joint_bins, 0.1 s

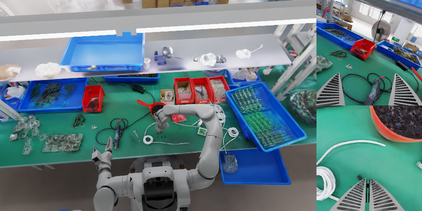R joints 26 -26 -122 -92 146 -37 -43, 483 -54 40, 12 4 -99, 41 -91 1, 5. L joints 145 2 -20 -162 -43 15 16, 346 362 231, 91 22 -36, 34 -89 30, 119. Camera -148 -3 1407, 54 -3 -84, -8 -100 -2

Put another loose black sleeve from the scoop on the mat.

127 128 128 129 127 129 129 3 128 128 128 128 128 128 128 253
